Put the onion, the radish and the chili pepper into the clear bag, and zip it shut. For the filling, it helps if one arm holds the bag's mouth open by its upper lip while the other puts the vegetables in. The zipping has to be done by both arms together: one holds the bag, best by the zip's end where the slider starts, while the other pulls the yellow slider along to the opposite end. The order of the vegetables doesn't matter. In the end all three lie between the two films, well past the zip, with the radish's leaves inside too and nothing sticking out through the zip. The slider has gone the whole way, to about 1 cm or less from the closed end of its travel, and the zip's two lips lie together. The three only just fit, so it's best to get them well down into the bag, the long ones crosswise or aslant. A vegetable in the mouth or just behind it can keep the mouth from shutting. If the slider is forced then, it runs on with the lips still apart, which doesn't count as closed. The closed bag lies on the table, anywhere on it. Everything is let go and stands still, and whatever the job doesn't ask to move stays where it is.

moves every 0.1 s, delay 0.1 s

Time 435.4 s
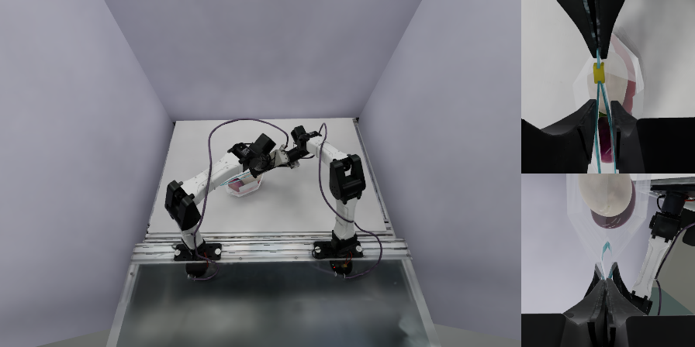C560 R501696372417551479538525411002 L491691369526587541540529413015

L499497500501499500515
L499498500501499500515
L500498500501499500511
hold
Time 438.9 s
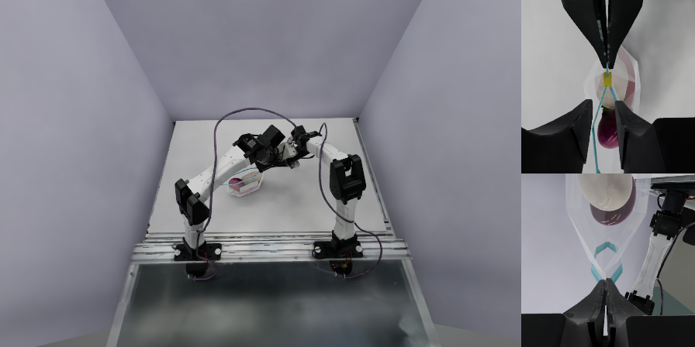C560 R501696372417551479538525411002 L497681369525587542541530414022

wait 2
L500507502
L502514503
L502519505
L502522505
L502518506500500500494
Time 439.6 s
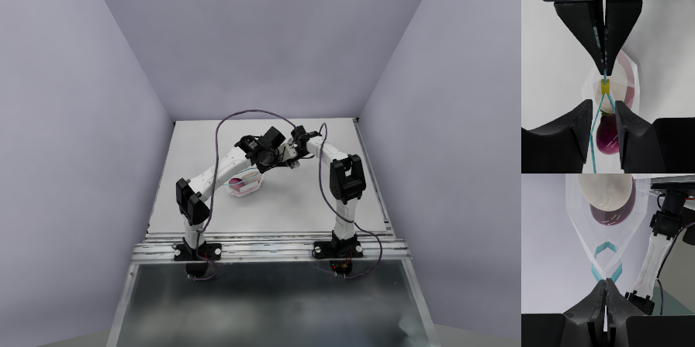C560 R501696372417551479538525411002 L498684370525587542541530414022

L503516506500500500494
L501512505
L500509503
L499509502499500502493
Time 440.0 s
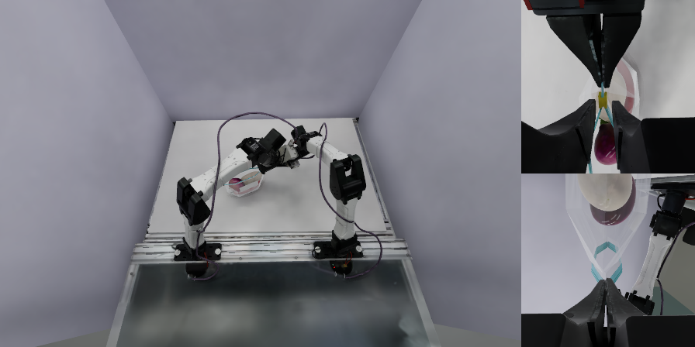C560 R501696372417551479538525411002 L500686371527586543541530414017

L498510501499500502493
L498510500499500502495
L497509500
L497506500
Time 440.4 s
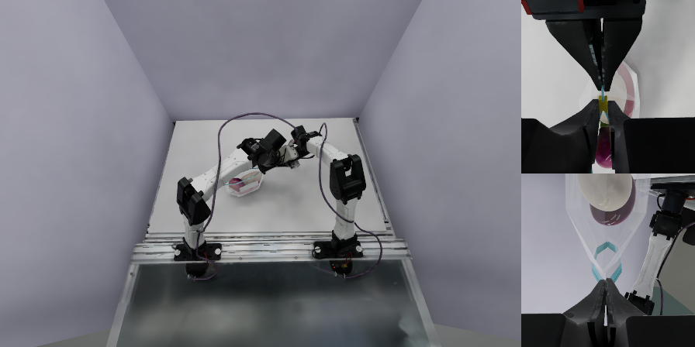C560 R501696372417551479538525411002 L500687371527586543541530414010

L498504500
L498503500499500502491
L498503500499500502491
L498502499499500502494
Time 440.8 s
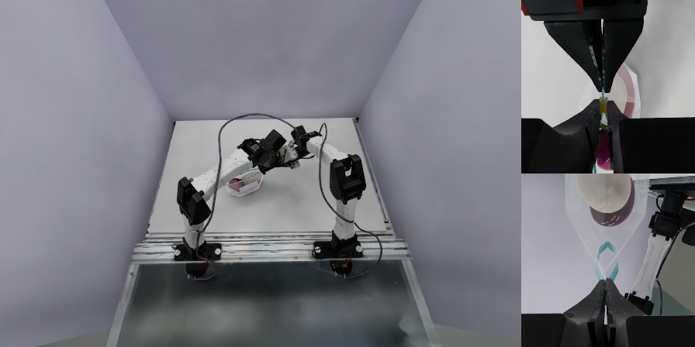C560 R501696372417552479538525411002 L500688371527586543541530414007

L498502499499500501494
L497501499499500501494
R499498500 L497501499
R499498500 L498501499
L498501499
L498501499
L492501496
R499498500 L486501494
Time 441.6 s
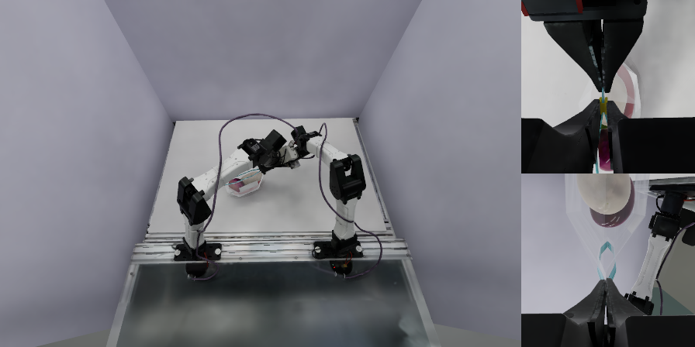C560 R501696372417552479538525411002 L500688372526586543541530414007

R499498500 L482501492
R500497500 L478500490
R500495500 L478498490
R500495500 L483498492
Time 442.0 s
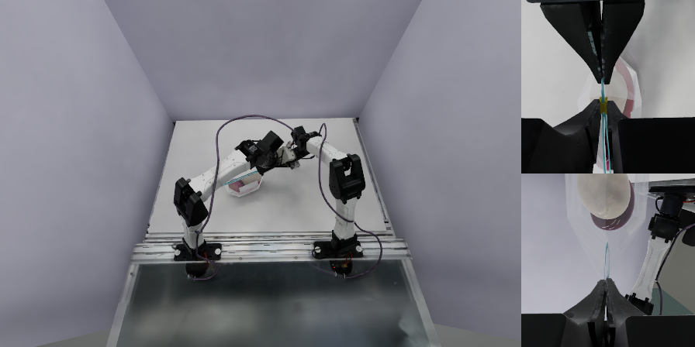C560 R501697372417552479538524411002 L497689371527586542541529414007

R499495499 L484498492
R499495499 L484498492
R499495499 L482498492
R500495500 L482498491
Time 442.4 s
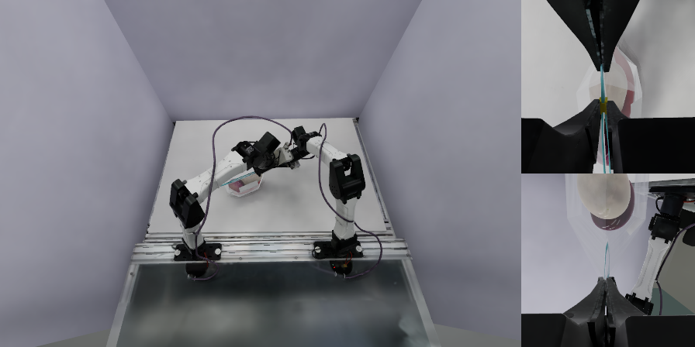C560 R501697372417552479538524411002 L495689370527586542541529414007

R500495500 L485498492
R500495499 L487497494
R499495499 L490497495
R499496499 L491497495
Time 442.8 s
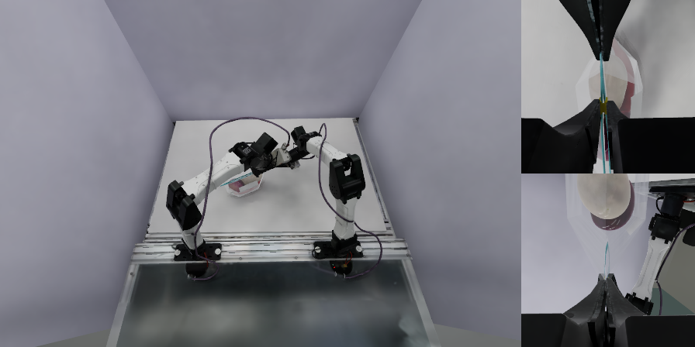C560 R501697372417552479538524411002 L493689369527587542541529414007

R500496499 L491498495
R500496499 L491497495
R500496499 L491497495
R499496499 L493498496
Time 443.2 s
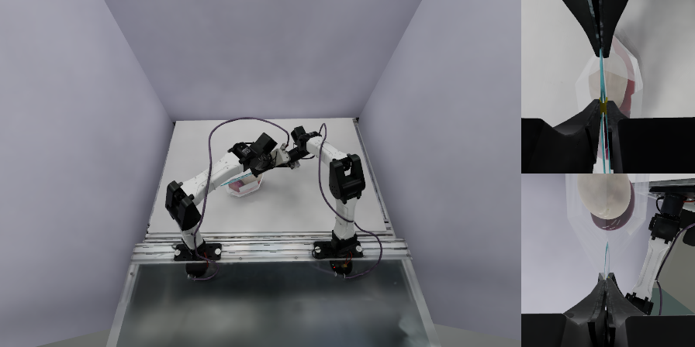C560 R501697372417552479538524410002 L492689368527587542541529414007

R500496499 L496498497
R500496499 L498498497
R500497500 L499499498
R500497499 L500499498
